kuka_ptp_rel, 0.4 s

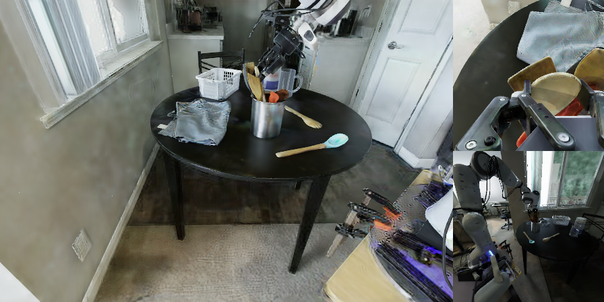R joints -5 10 4 -120 53 139 81, 639 78 252, 33 52 -79, 87 -50 3, 58. Camera 79 650 462, 65 -51 -56, -61 -79 2

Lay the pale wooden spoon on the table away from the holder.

PTP_REL {A1 0.42, A2 -0.88, A3 -0.14, A4 0.69, A5 -1.30, A6 -0.84, A7 2.03}
GRIP(17.2)
